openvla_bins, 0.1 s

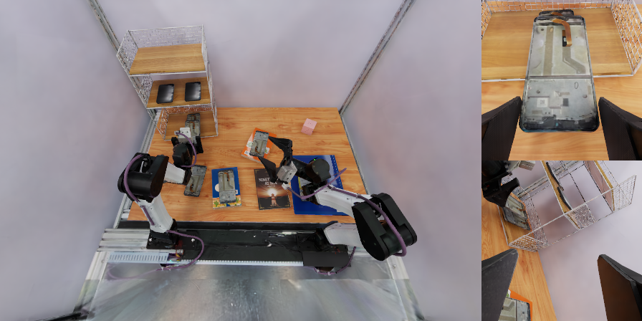R 96 -42 719, -92 -39 1, 33 -79 -52, 84. L -251 -97 956, -7 -77 63, 100 -6 4, 76. Camera 864, -1 -51 -86

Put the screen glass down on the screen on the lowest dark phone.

128 128 128 128 128 128 255 128 127 130 128 128 128 185
